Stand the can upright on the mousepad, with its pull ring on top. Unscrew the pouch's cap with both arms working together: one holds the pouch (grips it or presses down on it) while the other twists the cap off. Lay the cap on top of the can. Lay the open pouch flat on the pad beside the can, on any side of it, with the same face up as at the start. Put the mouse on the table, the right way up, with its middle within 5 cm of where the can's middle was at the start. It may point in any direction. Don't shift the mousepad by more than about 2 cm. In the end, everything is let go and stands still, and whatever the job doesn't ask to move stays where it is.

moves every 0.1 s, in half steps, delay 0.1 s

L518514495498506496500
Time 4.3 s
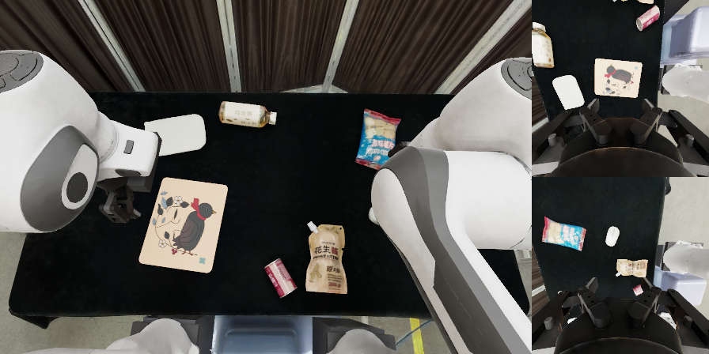C569 R559637291499600499498499400085e557554173 L436640294500600497495497400085e432554178

L533528488496514490500
L565552481491524482500
L579564478489530478500
L591574476487534477500
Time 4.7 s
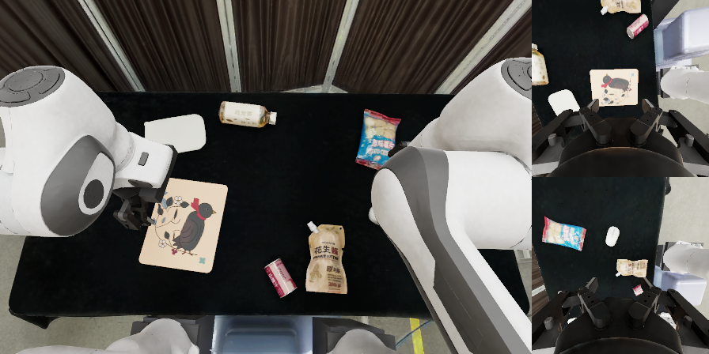C569 R559637291499600499498499400085e557554173 L445647291507599492480493402085e429553181

L591574476487536475500
L591574474487536475500
L591572474487534475500
L593572474487534475500
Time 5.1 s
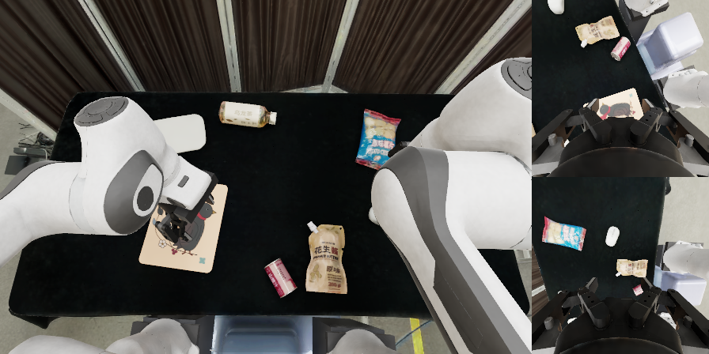C569 R559637291499600499498499400085e557554173 L464662284521595478453490412085e426549194

L593572476487534475500
L593574478487534475500
L593572478487536475500
L591574474487534477500
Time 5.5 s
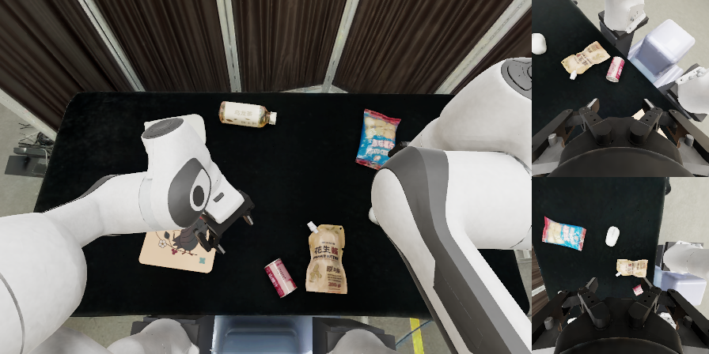C569 R559637291499600499498499400085e557554173 L484678278529588462430493429085e433546216

L589574474487532477500
L577574468491524482500
L563574467493514488500
L537558468500506494500
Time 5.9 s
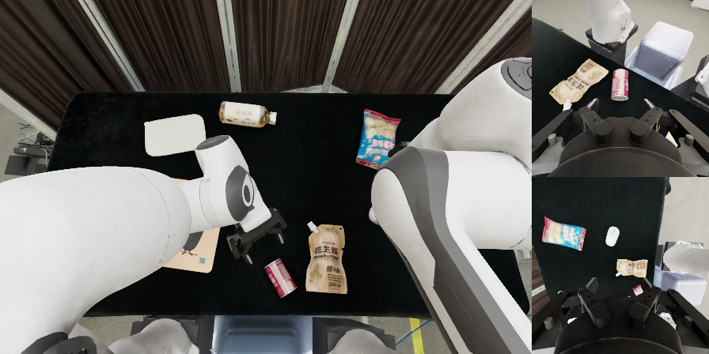C569 R559637291499600499498499400085e557554173 L500694271531579448416498446085e447550236

L523544473
L509520488
L504506496
L500498504
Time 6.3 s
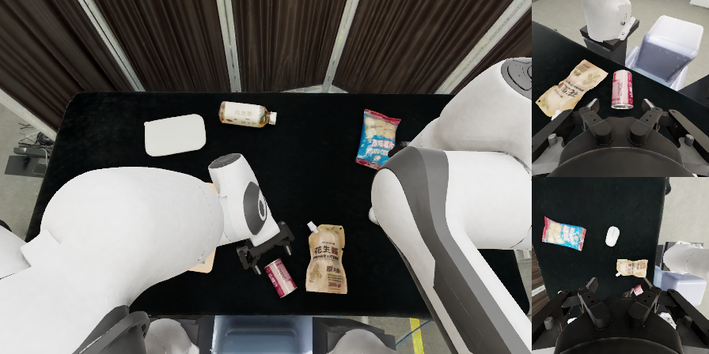C569 R559637291499600499498499400085e557554173 L504701266532579448415500448085e453553241

hold
hold
hold
L503512488
L507524478498502500500
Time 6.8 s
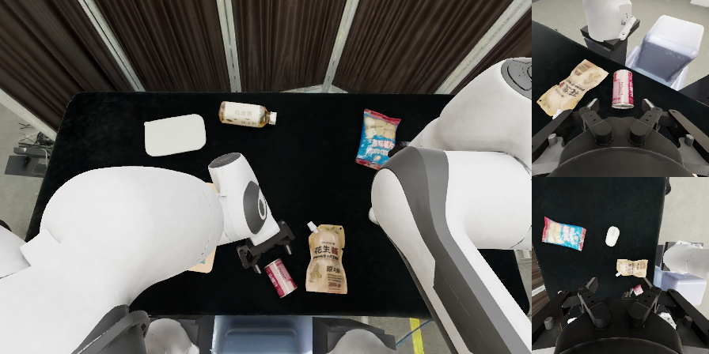C569 R559637291499600499498499400085e557554173 L504701266532579448415500448085e454553241

L511536469500502500489
L513538473502502500489
L511530481502500500492
L509526486
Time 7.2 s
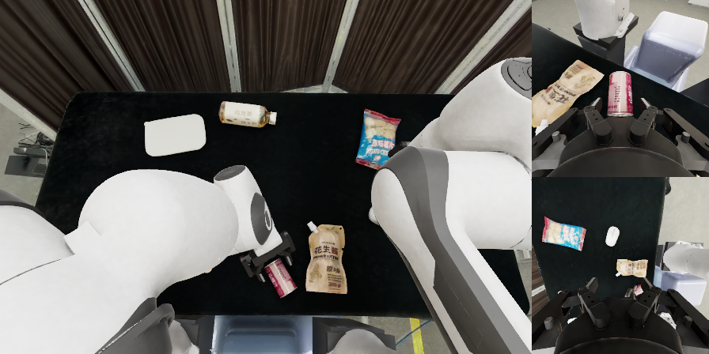C569 R559637291499600499498499400085e557554173 L506707260531579447414500449074e457555244

L508516494500500500460
L506508498500500500460
L504502502500500500460
L502502500500498500460
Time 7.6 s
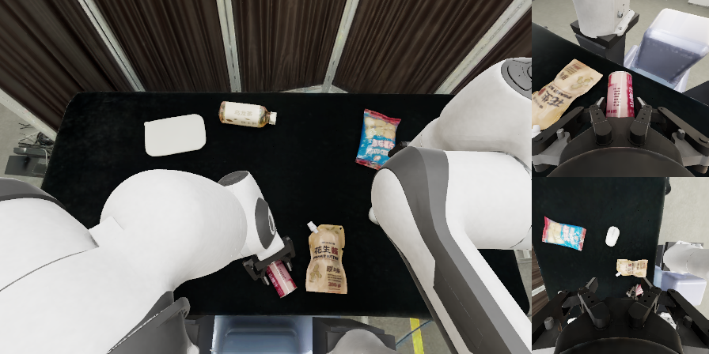C569 R559637291499600499498499400085e557554173 L507710259531579447414500449056e459556245

L500502500500498500460
L500502500500500500460
L500502500500500500460
L500502500500500500460
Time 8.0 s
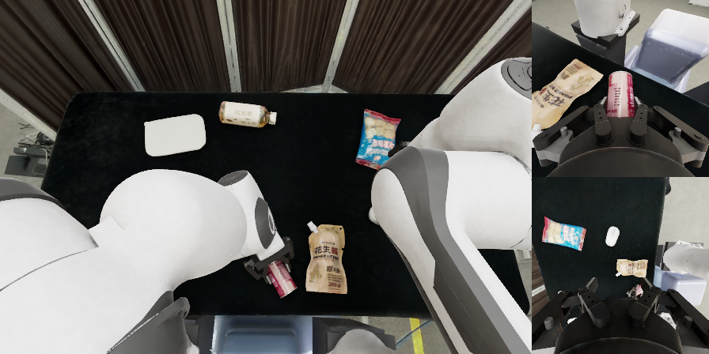C569 R559637291499600499498499400085e557554173 L507710259532579447414500449049e459556245

L494482502504496508490
L490460504507492516490
L480422507513484527490
L474398509516478533490
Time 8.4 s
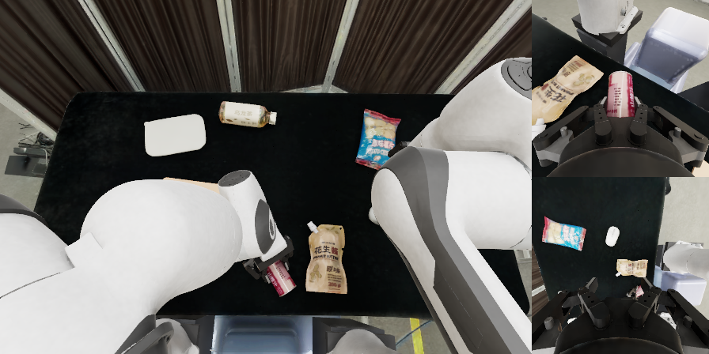C569 R559637291499600499498499400085e557554173 L506705260527583451417495445049e455553239

L453412518518478537490
L439436521516478539490
L421468532516476539490
L418476536518476539490
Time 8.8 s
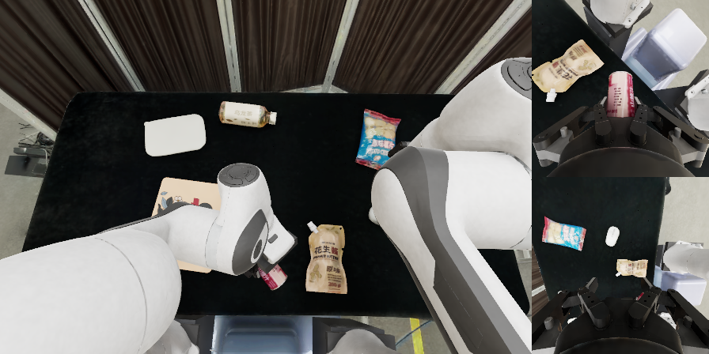C569 R559637291499600499498499400085e557554173 L496690264511593466431482430049e440546221

L410486536518478539490
L408492538518478539490
L406494542518476539490
L406494542518476541490
